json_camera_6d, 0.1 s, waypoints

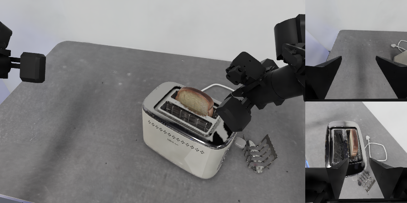R 184 -2 545, -36 21 91, 69 -60 41, 52. L -316 -87 563, 12 -11 99, 99 12 -10, 86. Camera 630, 0 -69 -72
{"right": {"position": [0.184, -0.002, 0.545], "rotation": [-0.630, -0.773, -0.074, 0.689, -0.600, 0.406], "gripper": 0.052}, "left": {"position": [-0.316, -0.087, 0.563], "rotation": [0.108, -0.986, -0.125, 0.987, 0.121, -0.105], "gripper": 0.086}}

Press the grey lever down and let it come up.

{"right": {"position": [0.194, 0.000, 0.542], "rotation": [-0.631, -0.772, -0.074, 0.690, -0.602, 0.402], "gripper": 0.055}, "left": {"position": [-0.316, -0.087, 0.563], "rotation": [0.108, -0.986, -0.125, 0.987, 0.122, -0.105], "gripper": 0.086}}
